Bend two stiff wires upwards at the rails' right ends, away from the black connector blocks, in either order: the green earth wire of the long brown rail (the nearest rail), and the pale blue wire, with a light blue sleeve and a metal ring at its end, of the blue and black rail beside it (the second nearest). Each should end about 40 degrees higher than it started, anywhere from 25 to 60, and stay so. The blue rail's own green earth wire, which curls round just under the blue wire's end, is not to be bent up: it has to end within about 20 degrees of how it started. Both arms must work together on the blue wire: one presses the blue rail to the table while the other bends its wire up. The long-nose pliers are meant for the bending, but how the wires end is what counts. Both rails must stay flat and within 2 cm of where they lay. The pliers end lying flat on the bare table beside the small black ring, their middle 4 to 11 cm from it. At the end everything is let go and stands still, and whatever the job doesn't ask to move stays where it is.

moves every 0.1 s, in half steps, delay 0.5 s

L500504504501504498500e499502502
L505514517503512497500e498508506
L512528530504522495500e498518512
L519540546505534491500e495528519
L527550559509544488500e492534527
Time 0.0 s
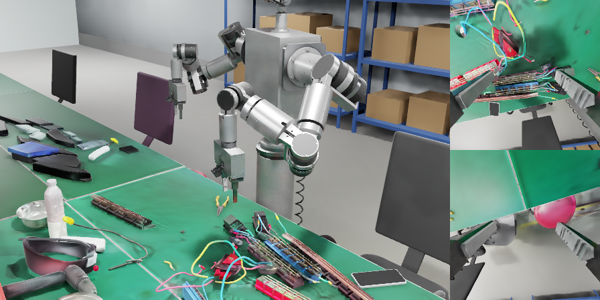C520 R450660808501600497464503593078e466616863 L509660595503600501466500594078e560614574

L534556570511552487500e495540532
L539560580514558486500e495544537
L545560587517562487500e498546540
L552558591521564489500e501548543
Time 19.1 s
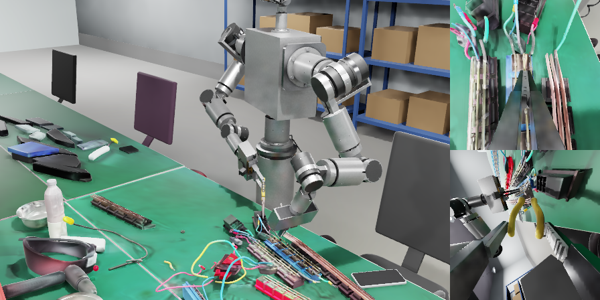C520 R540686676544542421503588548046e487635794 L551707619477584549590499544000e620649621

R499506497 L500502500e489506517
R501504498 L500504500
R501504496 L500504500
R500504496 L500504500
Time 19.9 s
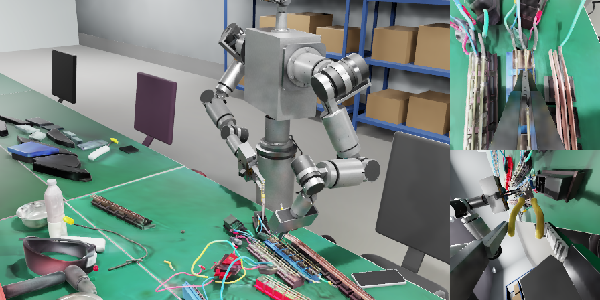C520 R540687675544542421503588548046e488635793 L552709619476584549589500545000e619650623

L501504503
L499506502
hold
L500502500
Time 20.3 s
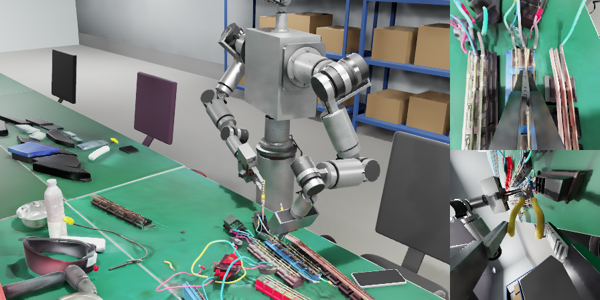C520 R540687675544542421503588548046e488635792 L552710619476584549589500545000e619650624

L502504501
L502504501
Le488506515
Le486506516
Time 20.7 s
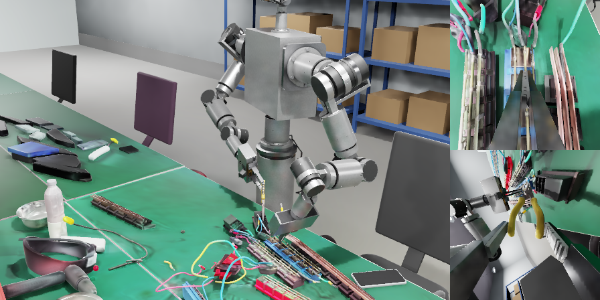C520 R540687675544542421503588548046e488635792 L552710619476584549589500545000e617650625

hold
hold
hold
hold
L500504500
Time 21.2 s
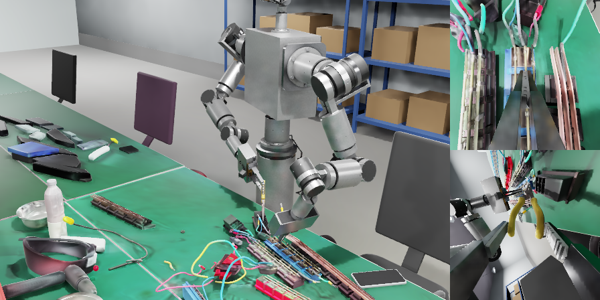C520 R540687675544542421503588548046e488635792 L552710619476584549589500545000e617651626

hold
L500504500
L500504500
hold
hold
hold
hold
L500500500
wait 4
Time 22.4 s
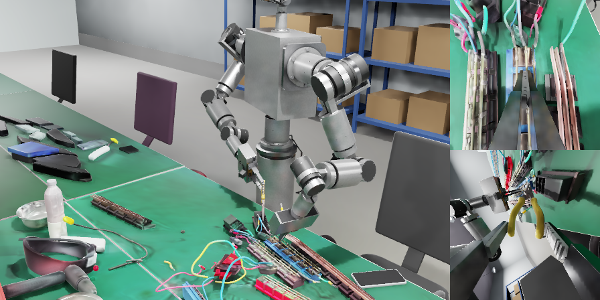C520 R540687675544542421503588548046e488635792 L552710618475584549589500545000e617651626

hold
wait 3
L500502500
L500504500
hold
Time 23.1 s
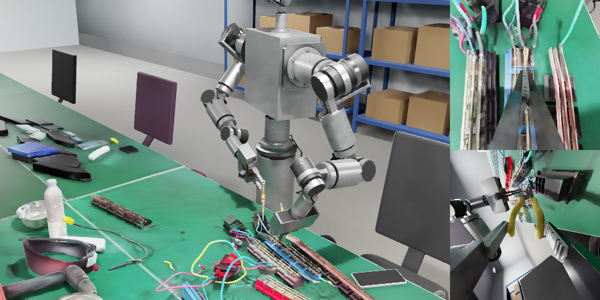C520 R540687675544542421503588548046e488635792 L552710619476584549589500545000e616651626

hold
hold
hold
hold
L500502500
hold
hold
hold
hold
L500502500
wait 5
R501506496
R503510492
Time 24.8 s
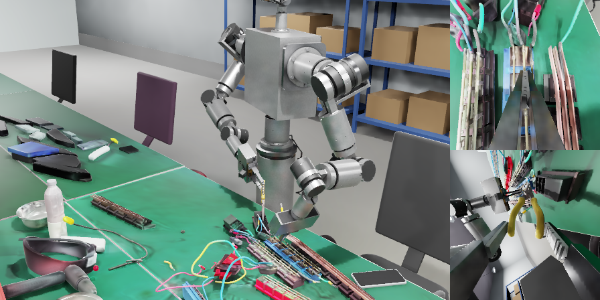C520 R540687675544542421503588548046e489635792 L552710619476584549590499545000e616651627

R502510488
R500510483
R501510481
R501510479
R501510481
R500508483
R500506487
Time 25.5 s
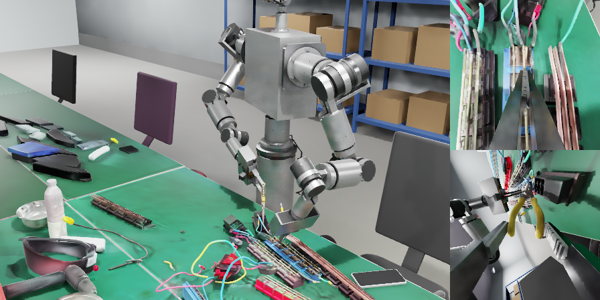C520 R540690673544542421503588548046e490634790 L552710619476584549590499545000e616651627

R502504490
R502500494
R501494498
R498490499
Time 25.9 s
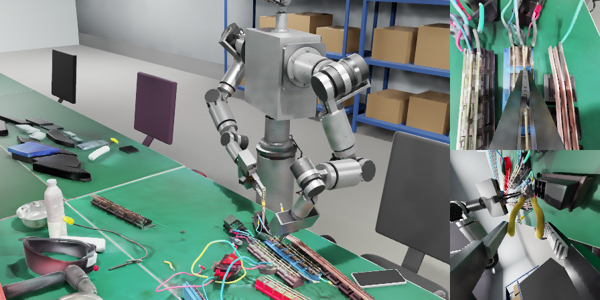C520 R540692668544542421503588548046e493632785 L552710619476584549590499545000e616651627

R498486499
R499484497
R499484497
R501482496
